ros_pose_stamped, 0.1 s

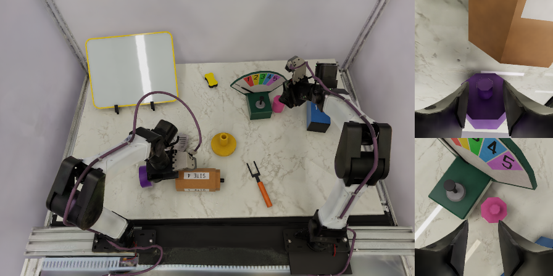R 487 -248 127, 65 51 -56, 63 -78 2, 38. L 217 212 47, 2 -9 -100, -99 -10 -1, 44. Camera -165 11 963, 50 3 -87, 0 -100 -3
right_pose: {position: {x: 0.4873, y: -0.2483, z: 0.1270}, orientation: {x: -0.832, y: -0.298, z: -0.444, w: 0.149}}
right_gripper: {position: 0.0380}
left_pose: {position: {x: 0.2172, y: 0.2115, z: 0.0469}, orientation: {x: 0.741, y: -0.670, z: 0.037, w: 0.024}}
left_gripper: {position: 0.0436}

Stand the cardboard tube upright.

right_pose: {position: {x: 0.4872, y: -0.2483, z: 0.1272}, orientation: {x: -0.833, y: -0.297, z: -0.443, w: 0.149}}
right_gripper: {position: 0.0384}
left_pose: {position: {x: 0.2125, y: 0.2104, z: 0.0785}, orientation: {x: 0.746, y: -0.664, z: 0.053, w: 0.012}}
left_gripper: {position: 0.0440}
